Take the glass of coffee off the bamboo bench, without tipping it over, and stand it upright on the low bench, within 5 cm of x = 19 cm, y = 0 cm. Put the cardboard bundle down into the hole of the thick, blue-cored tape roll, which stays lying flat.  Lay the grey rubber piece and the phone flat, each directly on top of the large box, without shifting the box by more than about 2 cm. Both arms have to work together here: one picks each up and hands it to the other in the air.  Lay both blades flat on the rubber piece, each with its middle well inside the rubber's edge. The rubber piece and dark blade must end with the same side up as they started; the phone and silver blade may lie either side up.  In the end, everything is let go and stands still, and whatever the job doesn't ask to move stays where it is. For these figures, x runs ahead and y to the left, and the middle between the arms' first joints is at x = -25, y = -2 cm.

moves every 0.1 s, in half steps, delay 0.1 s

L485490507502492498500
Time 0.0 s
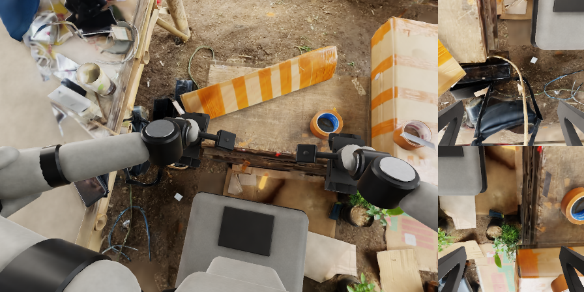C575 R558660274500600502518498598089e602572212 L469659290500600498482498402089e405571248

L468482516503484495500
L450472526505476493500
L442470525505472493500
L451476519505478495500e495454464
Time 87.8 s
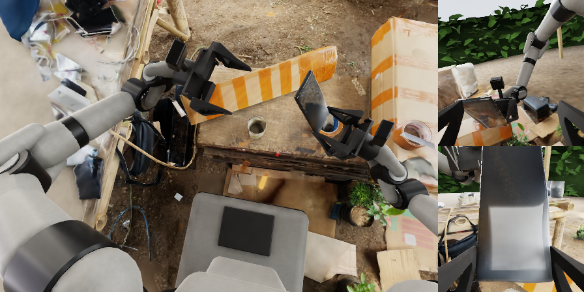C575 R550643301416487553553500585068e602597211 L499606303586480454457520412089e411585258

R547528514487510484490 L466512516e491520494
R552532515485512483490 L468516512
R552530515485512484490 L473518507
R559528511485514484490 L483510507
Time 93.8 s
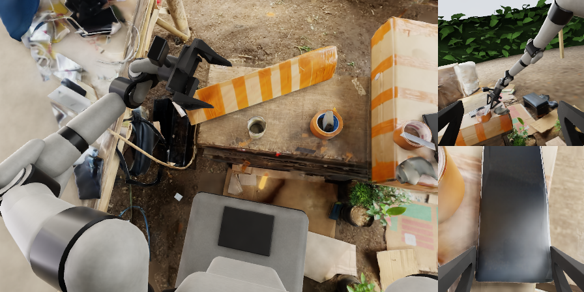C575 R660698290494573568600500509069e597610222 L491609308587480455458519411089e407596254

R496504499
R496504501
R498504498
hold
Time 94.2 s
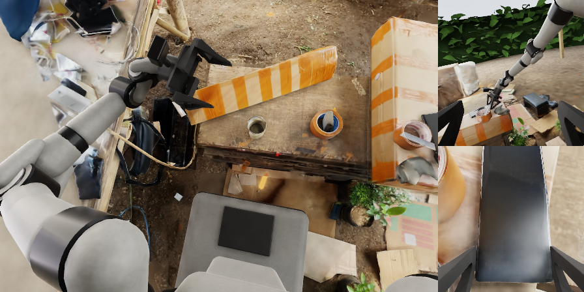C575 R659698290494573568600500510069e597611223 L491609308587480455458519411089e407596254

hold
hold
R498500500500500500514
R498500500500500500512
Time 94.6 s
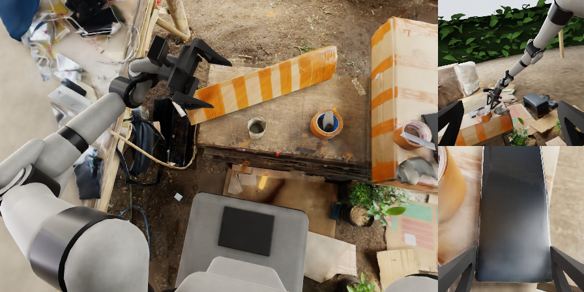C575 R659698290494573568600500510069e597611223 L491609308587480455458519411089e407596254

R500500500500500500511
hold
hold
hold
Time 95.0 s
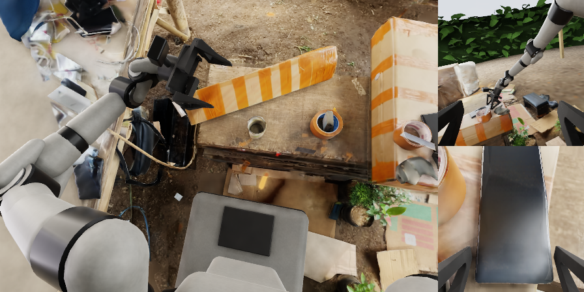C575 R659698290494573568600500510079e597610223 L491609308587480455458519411089e407596254

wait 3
R500494500
R500486500
R504478501
R511474502
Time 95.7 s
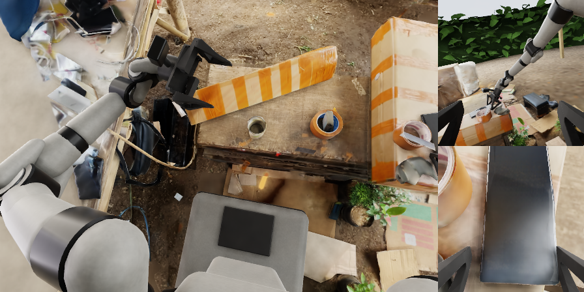C575 R657698290492574567599501511079e598609222 L491609308587480455458519411089e407596254

R514462497
R515450495
R517426483
R517410472
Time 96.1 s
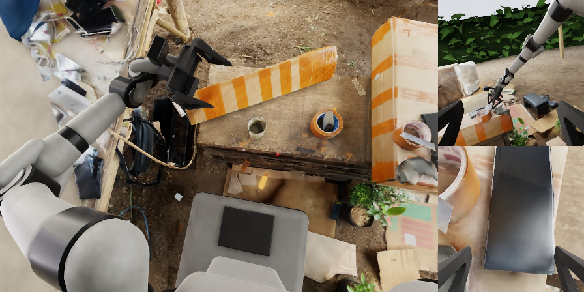C575 R656694288491574566599503511079e600602219 L491609308587480455458519411089e407596254

R509408470499498494500
R504414475496494491500
R487438496492484487500
R481464508483476487500
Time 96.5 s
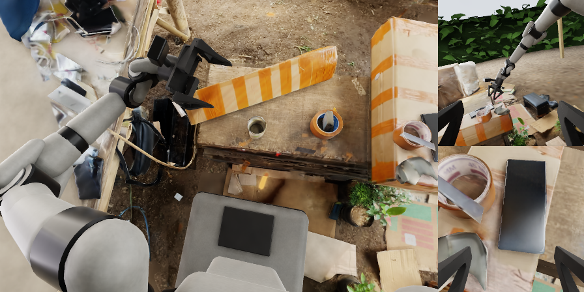C575 R655680283490576564599499516079e604587210 L491609308587480455458519411089e407596254

R477482518481472485500
R470490526481470487500
R463498529481470487500
R461498530481470487500
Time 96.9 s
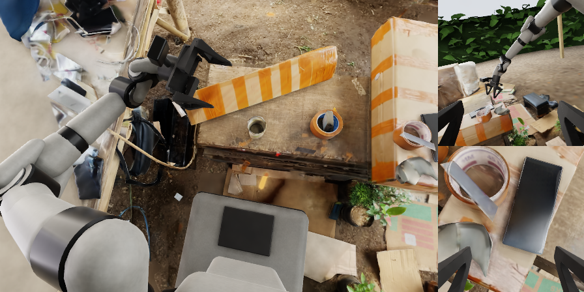C575 R651677285488585551594492535079e604582211 L491609308587480455458519411089e407596254

R465496529481470487500
R467494529481470487500
R467496529479470488500
R467496529479470488500
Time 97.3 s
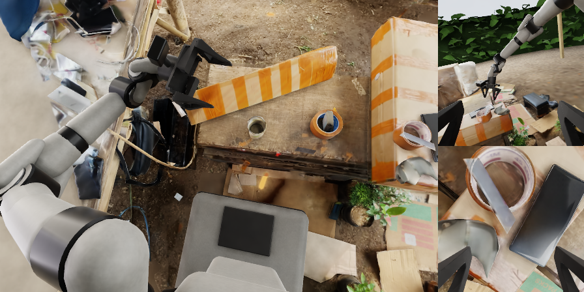C575 R645678289488593535583491555079e603581215 L491609308587480455458519411089e407596254

R467496531481470487500
R468496526481470485500
R470496524481470485500
R470494526481470485500
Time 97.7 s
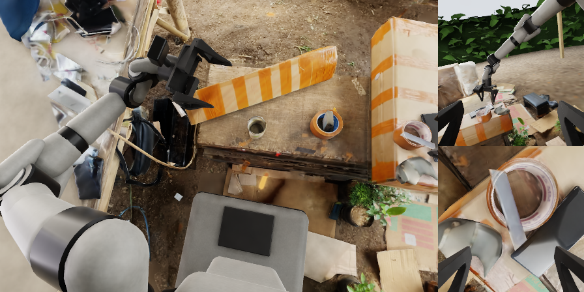C575 R638678293491598518569493572079e601580221 L491609308587480455458519411089e407596254

R473496527481472487500
R476498523484476489500
R484500515488484492500
R494506509493492495500
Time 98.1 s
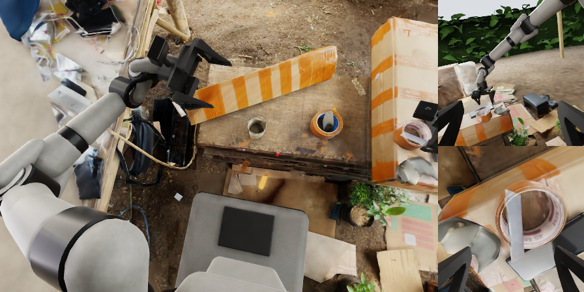C575 R632678298496600505553498585079e598581226 L491609308587480455458519411089e407596254

R501508504495496495500
R502510502
R499508504498496498500
R500508502
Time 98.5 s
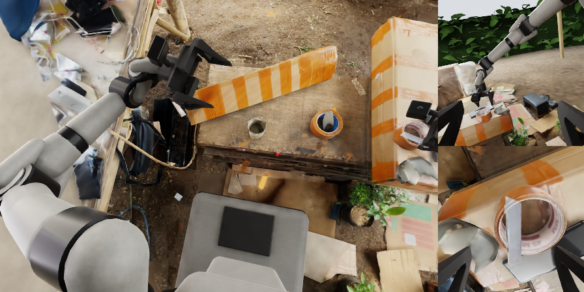C575 R632679299499600502550499587079e597582229 L491609308587480455458519411089e407596254

R498510502498496498500
R497510505
R497506505
hold
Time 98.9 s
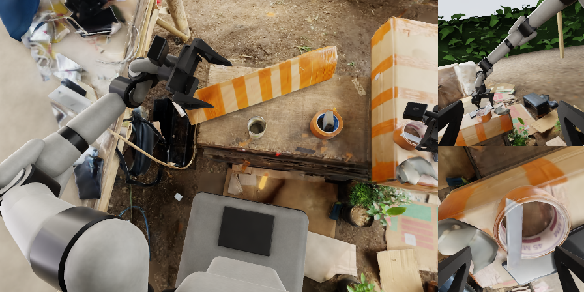C575 R631681299500600500548500588079e597583230 L491609308587480455458519411089e407596254

hold
R502498502
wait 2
R500498502500500498460
R500498500500500498460
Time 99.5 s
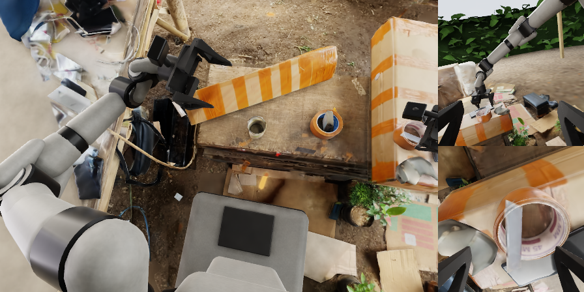C575 R631681299500600500548500588073e596583230 L491609308587480455458519411089e407596254

R500500500500500500464
R500502498500500500484
hold
hold
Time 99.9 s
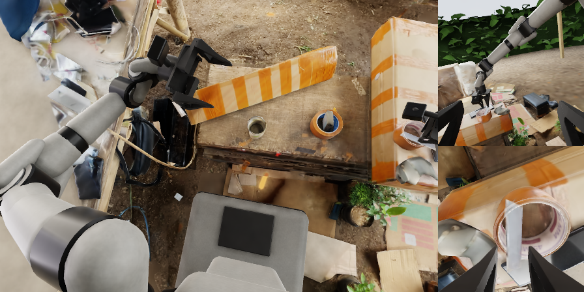C575 R631682299500600500548500588029e596584230 L491609308587480455458519411089e407596254

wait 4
R501512504
R499524504
R499528506
R496526503500496500500
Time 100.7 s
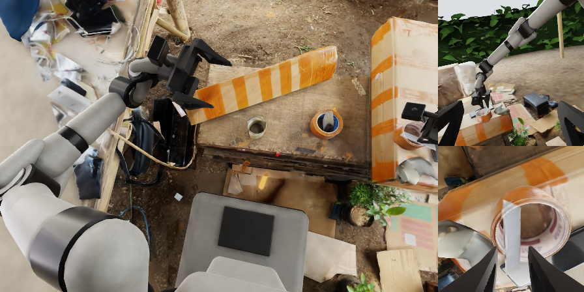C575 R632684299501600500548500587029e596585231 L491609308587480455458519411089e407596254

R497518505
R499514504
R501510504
R501510504
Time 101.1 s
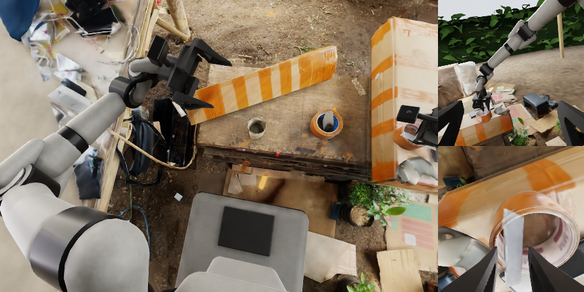C575 R631687300501600500547500588029e595588232 L491609308587480455458519411089e407596254

R501510504
R498512502
R498512502
R498508502
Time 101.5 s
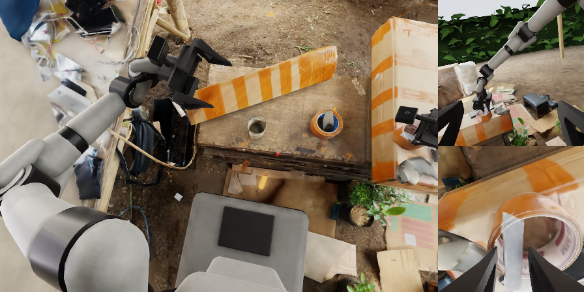C575 R631689300501600500547500588029e595589233 L491609308587480455458519411089e407596254

R498504502
R498504502
R498502502
R498504502
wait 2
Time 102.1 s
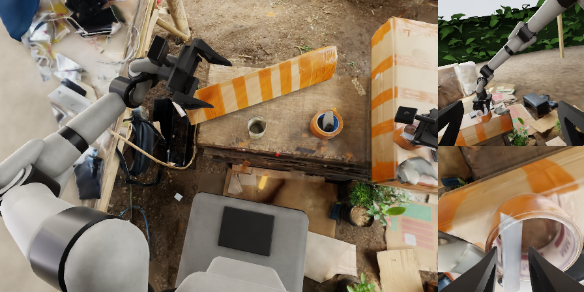C575 R631690300501600500547499588029e594589233 L491609308587480455458519411089e407596254

hold
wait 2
R502498500500500500495
R502498500500500500495
R502500500500500500492
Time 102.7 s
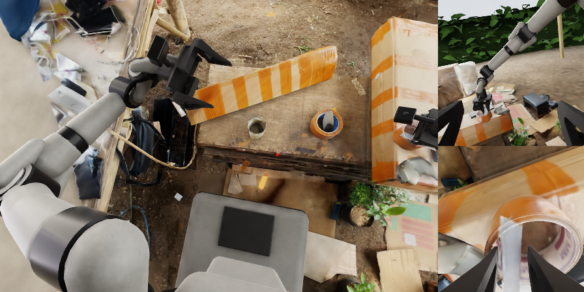C575 R631690300501600500547499588026e594590234 L491609308587480455458519411089e407596254

R500500500500500500492
R500500500500500500492
R498500500500500500492
R498500500500500500495
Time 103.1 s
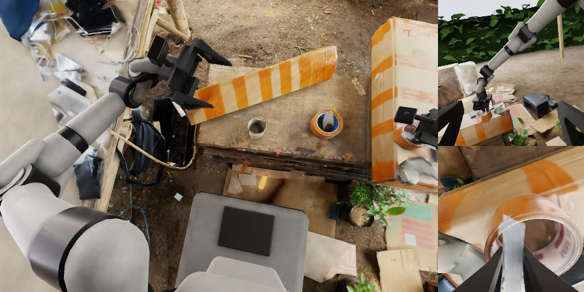C575 R632690300501600500547499588017e594590234 L491609308587480455458519411089e407596254

R498500500500500500495
R500500500500500500506
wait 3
R500476500
R500452498
